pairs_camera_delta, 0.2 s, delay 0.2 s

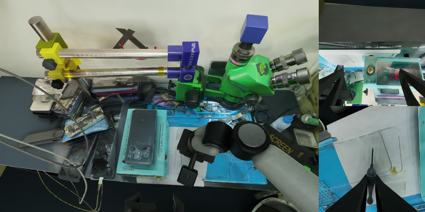R 111 152 537, 5 50 86, -91 -33 24, 12. L -8 245 447, 7 -17 98, -100 -2 7, 89. Camera 575, -6 -50 -86

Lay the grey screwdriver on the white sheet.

R: position x=+7 y=+9 z=+12 rotation rx=-0.4 ry=+0.9 rz=-0.5 grip=-4 | L: position x=+6 y=-2 z=+18 rotation rx=+0.4 ry=+0.3 rz=+0.0 grip=+1
